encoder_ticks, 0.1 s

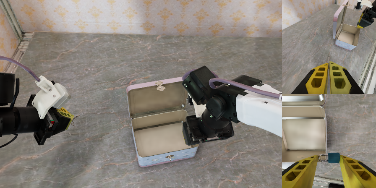R joints 35 86 59 -52 4 20, 245 -146 88, 20 5 -98, 26 -97 0, 47. L joints -1 49 38 -37 34 32, 232 195 170, 51 -60 -62, -76 -65 0, 0. Camera -98 -19 697, 62 6 -78, 7 -100 -2
2449,3021,2717,1459,2097,2274,47,2041,2606,2478,1625,2439,2415,0

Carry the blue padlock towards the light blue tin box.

2448,3025,2720,1460,2093,2272,45,2041,2606,2478,1625,2439,2415,0
